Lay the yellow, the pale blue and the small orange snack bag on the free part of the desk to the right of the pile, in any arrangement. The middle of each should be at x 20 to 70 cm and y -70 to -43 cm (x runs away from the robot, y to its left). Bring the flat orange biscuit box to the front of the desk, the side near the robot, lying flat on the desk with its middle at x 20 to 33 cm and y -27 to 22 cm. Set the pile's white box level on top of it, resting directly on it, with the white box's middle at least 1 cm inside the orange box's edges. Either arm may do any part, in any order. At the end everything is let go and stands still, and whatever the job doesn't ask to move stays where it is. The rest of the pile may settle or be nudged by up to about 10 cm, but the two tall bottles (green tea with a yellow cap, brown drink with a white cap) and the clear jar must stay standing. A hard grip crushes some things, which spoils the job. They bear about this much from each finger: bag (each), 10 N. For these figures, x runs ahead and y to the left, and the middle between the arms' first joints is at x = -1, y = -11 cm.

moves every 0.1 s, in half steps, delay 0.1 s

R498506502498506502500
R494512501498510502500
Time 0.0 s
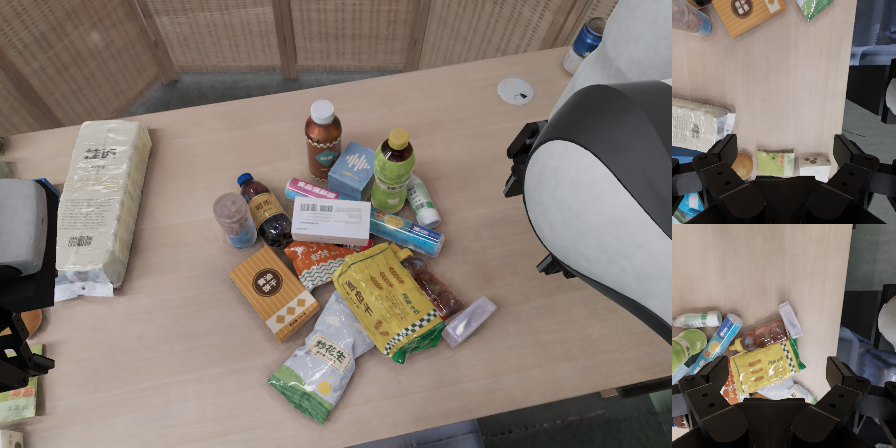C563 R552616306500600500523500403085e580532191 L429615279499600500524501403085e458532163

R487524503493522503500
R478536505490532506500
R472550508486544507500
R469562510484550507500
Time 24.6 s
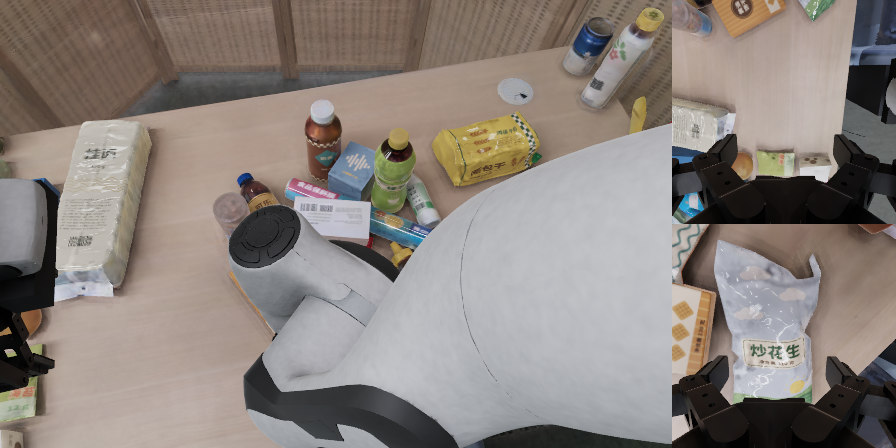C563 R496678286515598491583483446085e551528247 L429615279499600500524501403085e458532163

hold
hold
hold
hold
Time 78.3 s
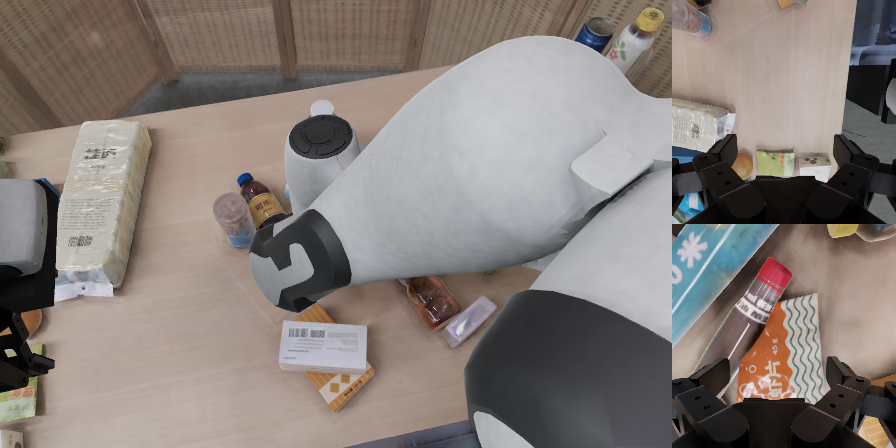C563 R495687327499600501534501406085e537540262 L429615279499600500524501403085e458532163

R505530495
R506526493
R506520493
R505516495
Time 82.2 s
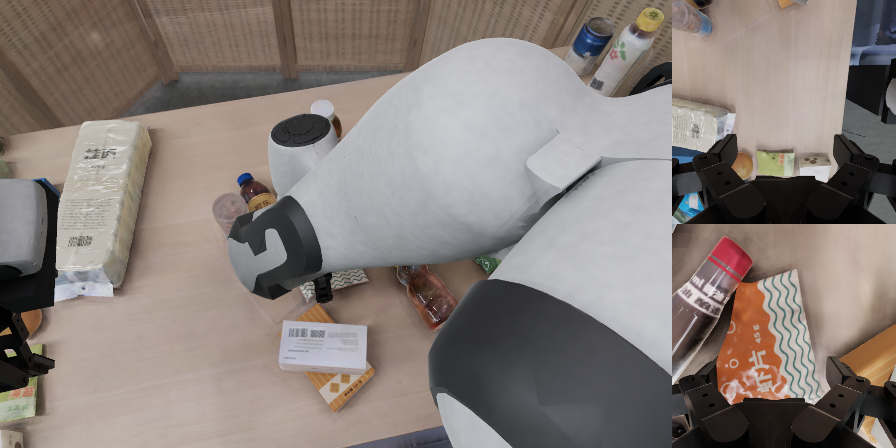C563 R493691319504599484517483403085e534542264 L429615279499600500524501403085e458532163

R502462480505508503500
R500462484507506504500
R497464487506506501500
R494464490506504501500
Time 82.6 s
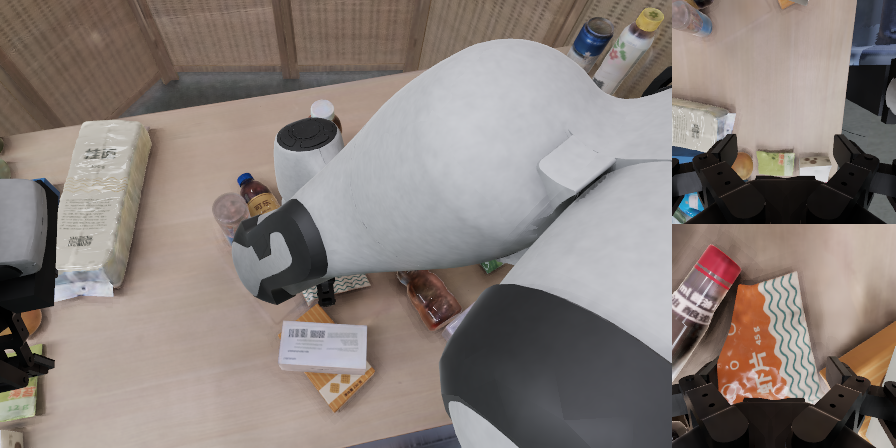C563 R494691317503599484515483402085e535541263 L429615279499600500524501403085e458532163

R492464492506504501500
R492464492506502501500
R492464492506502501500
R493466494506502501500
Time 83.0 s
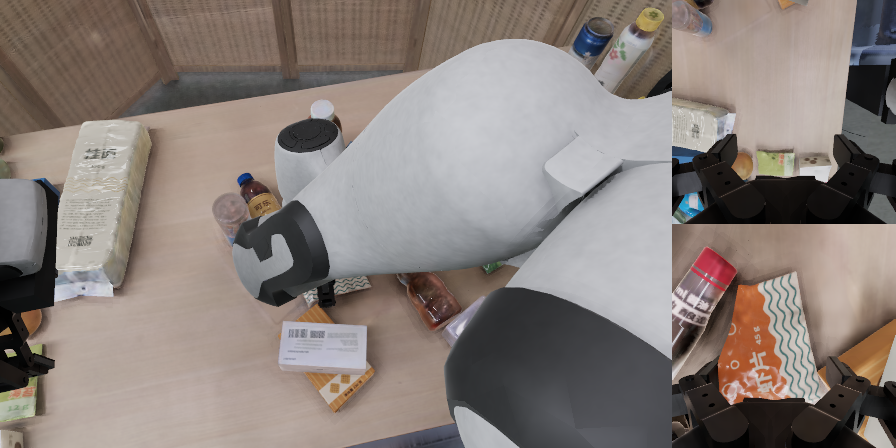C563 R494690317503599484514484402085e536541263 L429615279499600500524501403085e458532163

R495472497
R500484498
R504496501
R507504504
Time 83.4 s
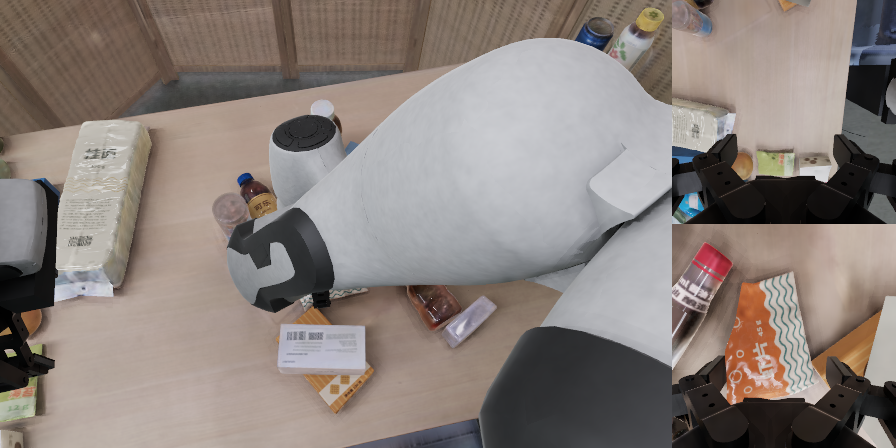C563 R492685316502599486513486402085e537538259 L429615279499600500524501403085e458532163

R507508506
R503508507
R501508506
R499508506
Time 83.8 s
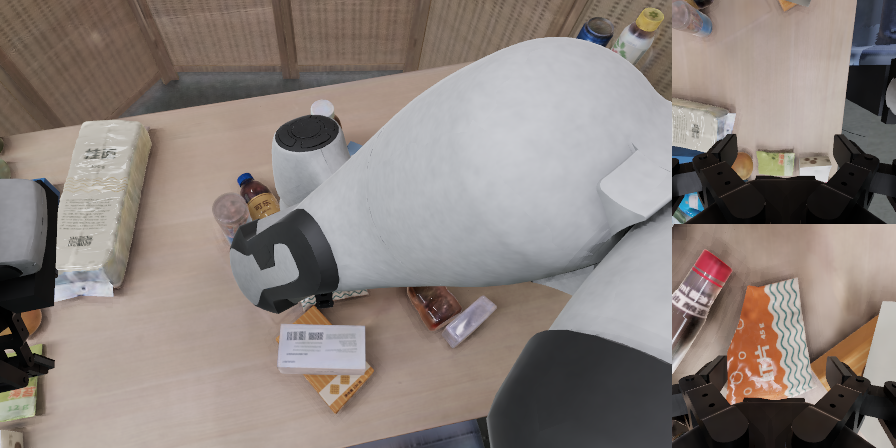C563 R494685316502599486513486402085e538538259 L429615279499600500524501403085e458532163

R497508505
R497506505
R497506505
R495502505
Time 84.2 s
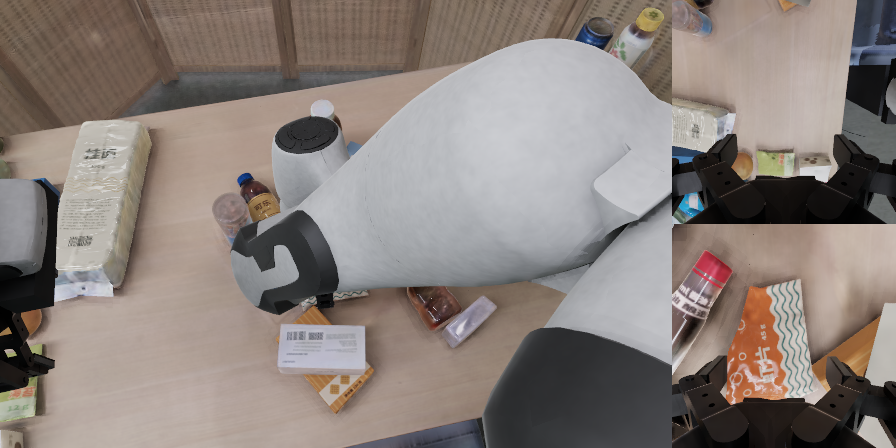C563 R494686316503599487513486402085e537538259 L429615279499600500524501403085e458532163

R495502505
R495500503
hold
hold
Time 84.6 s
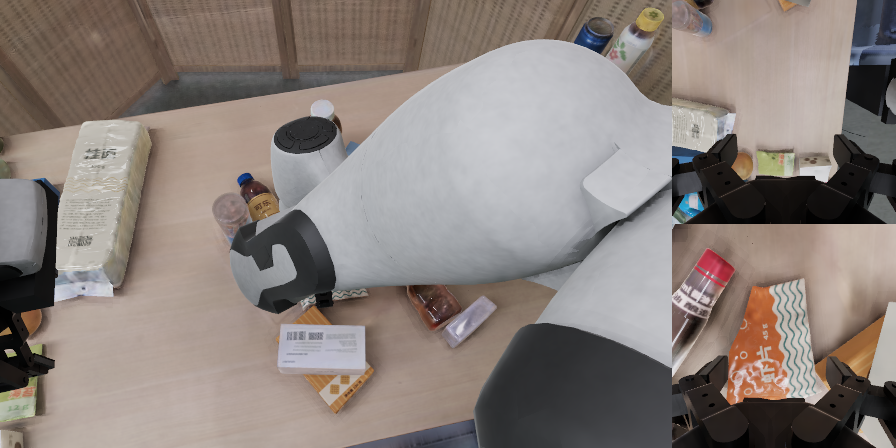C563 R493686316503599487513486402085e537538260 L429615279499600500524501403085e458532163

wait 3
R504500501504500501500
R510500502510498502500
R515504507518498504500
R523508505523496505500
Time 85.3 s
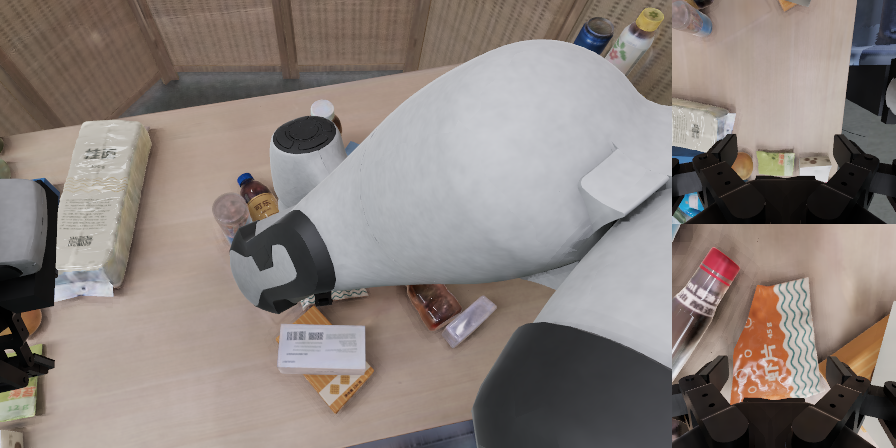C563 R493686317502599489513489402085e537538260 L429615279499600500524501403085e458532163

R525512499520498504500
R524512493516498502500
R520508492510498500500
R514510493508498502500
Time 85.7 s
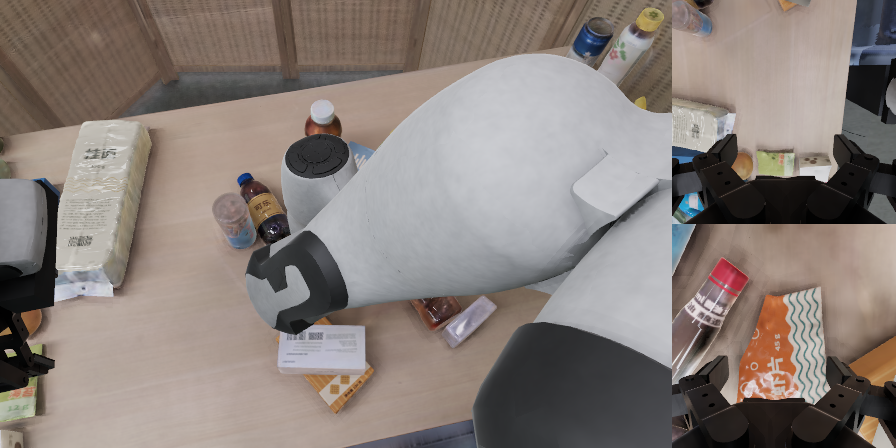C563 R495689319500600497515497401085e537538260 L429615279499600500524501403085e458532163

R510512494
R510516494
R508514492
R508512492
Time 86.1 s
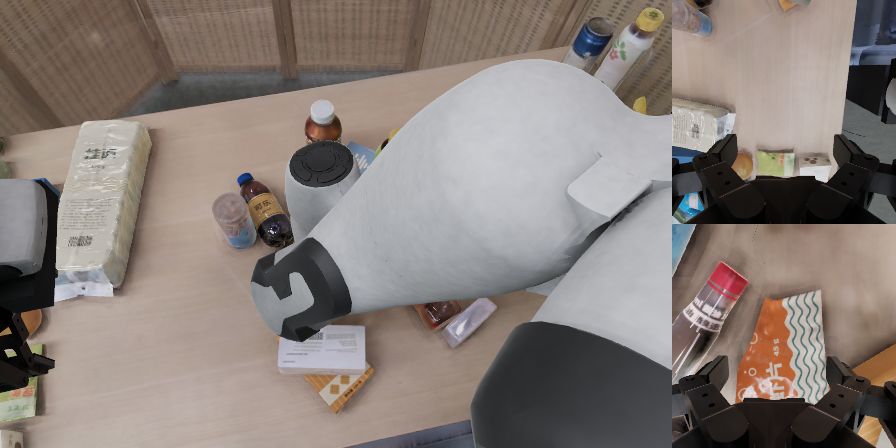C563 R496689319500600499515499401085e537539260 L429615279499600500524501403085e458532163

R508510492
R506508493
R504504493
R504502493
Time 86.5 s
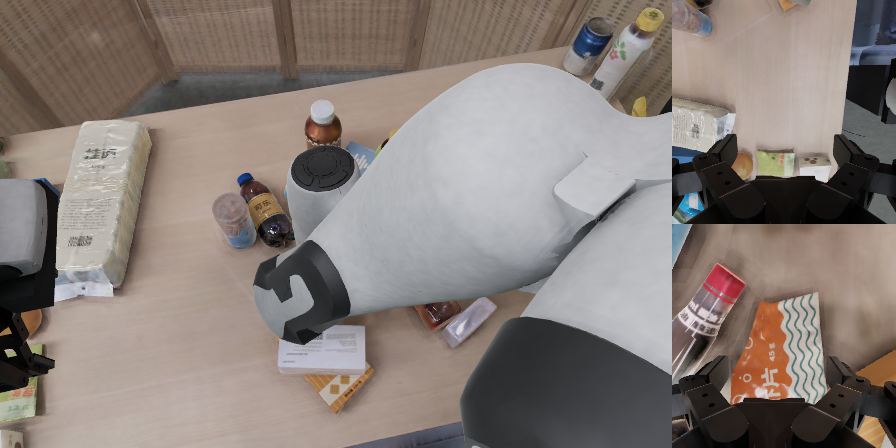C563 R497691319500600500515499401085e536539260 L429615279499600500524501403085e458532163

R501500494
R501498496
R500496498
R500496500
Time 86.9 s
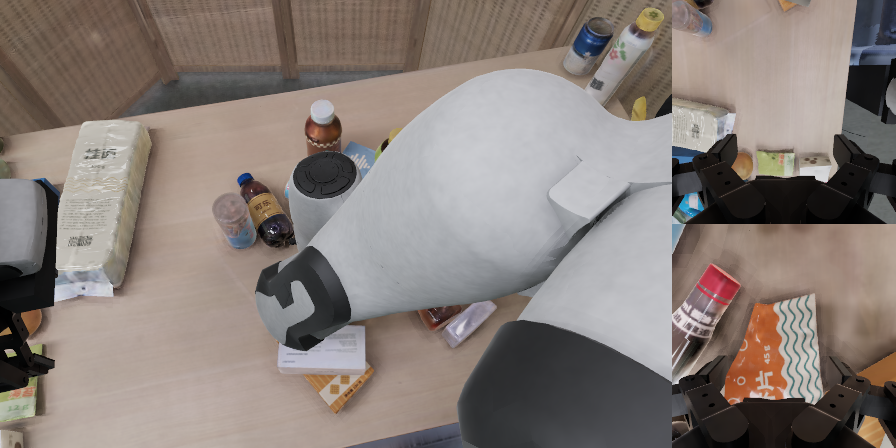C563 R497691318500600500516500401085e536539260 L429615279499600500524501403085e458532163

R502496500
R502496500
R502496500
R502496500
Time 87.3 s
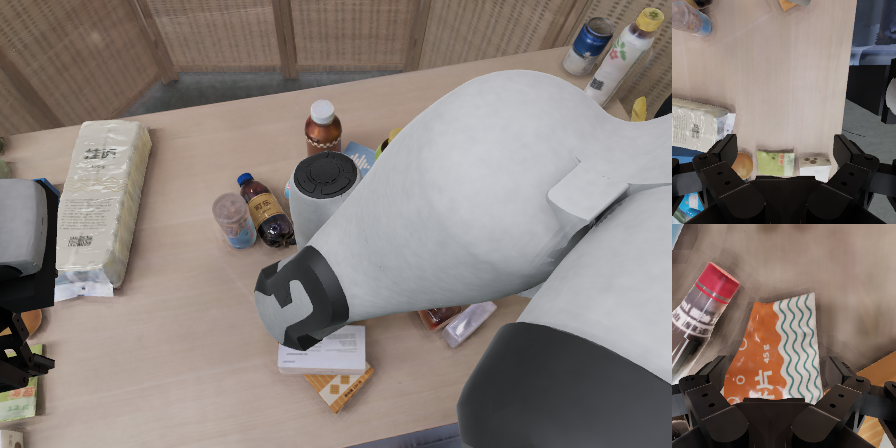C563 R497691318500600500516500401085e536539260 L429615279499600500524501403085e458532163

R502496500
R500496500
hold
hold
hold
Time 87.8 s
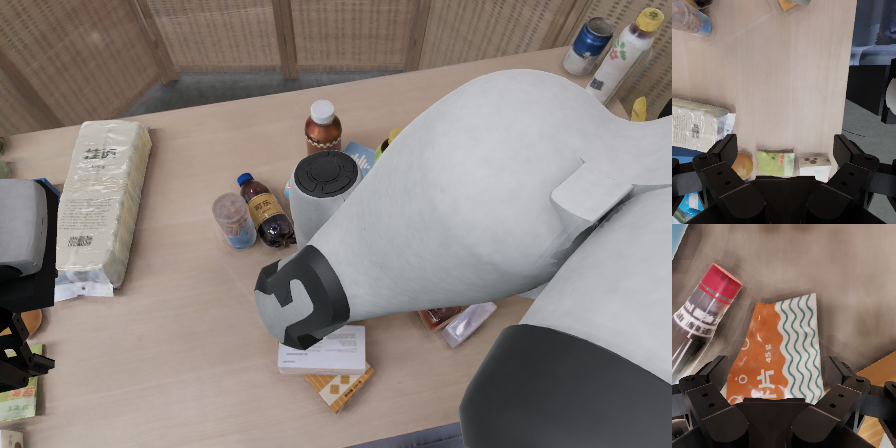C563 R497691318500600500516500401085e536539260 L429615279499600500524501403085e458532163

hold
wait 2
R502500500500502498487
R500500500500502498487
R500500498500502498491
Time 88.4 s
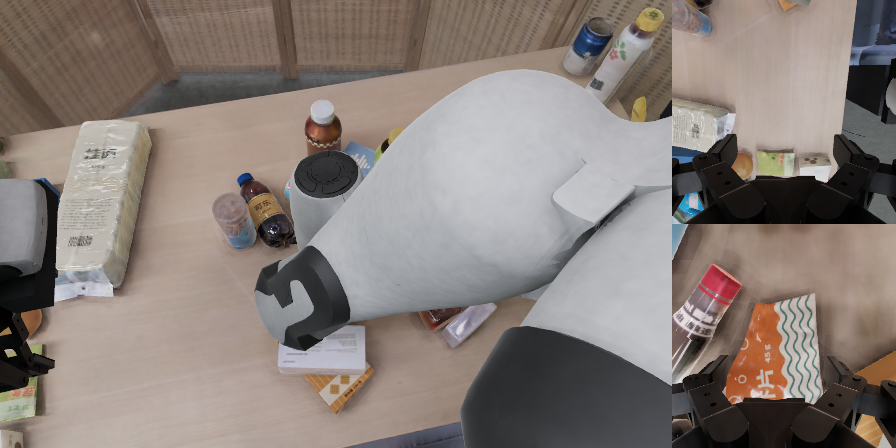C563 R497691318500600501516501401077e536539260 L429615279499600500524501403085e458532163

hold
hold
hold
hold
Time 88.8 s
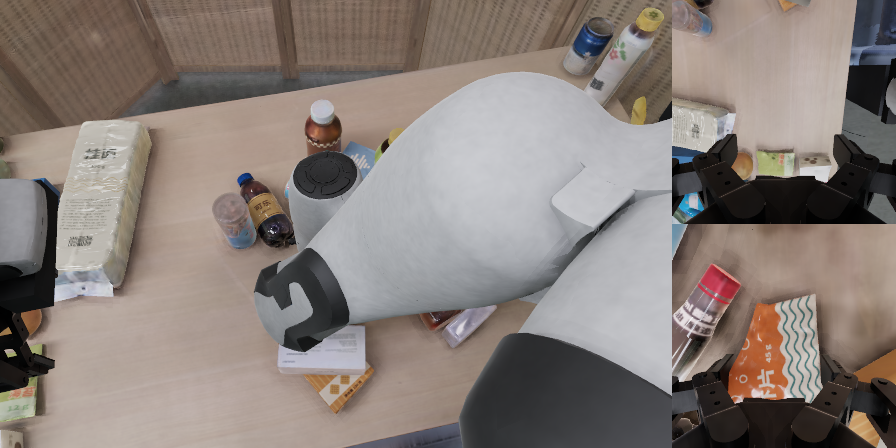C563 R497691318500600501515501401072e536539259 L429615279499600500524501403085e458532163

hold
hold
hold
R502490500
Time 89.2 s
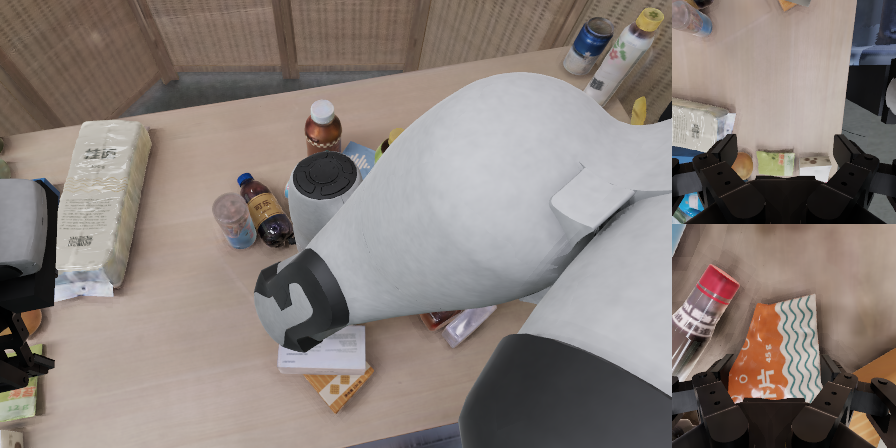C563 R497691318500600501514501401072e536539259 L429615279499600500524501403085e458532163

R502478500
R502454500
R500430502
R498404502
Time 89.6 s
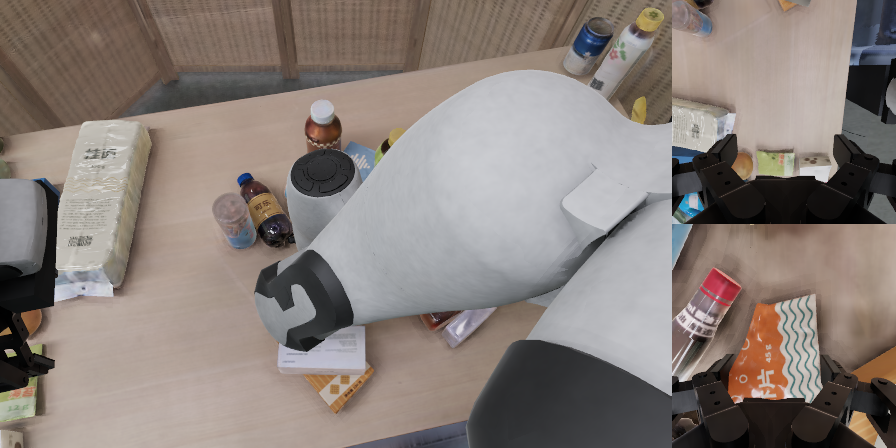C563 R497689318501600501515500401072e537538258 L429615279499600500524501403085e458532163

R498386498
R499384496
R502390492
R502414492
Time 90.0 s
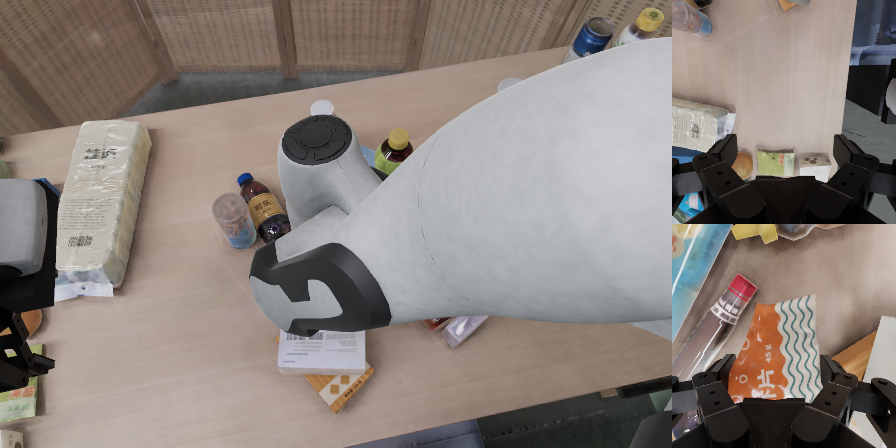C563 R496675319502600501515500401072e544532252 L429615279499600500524501403085e458532163

R504436493
R504464493
R503482495
R501492496
